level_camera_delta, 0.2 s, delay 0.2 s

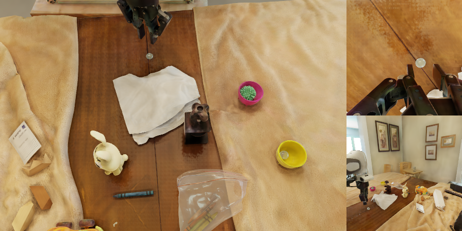R -67 477 474, 0 100 0, 87 0 -50, 34. Camera 545, 0 89 45, 100 0 0

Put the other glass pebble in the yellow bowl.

R500501490500500500501
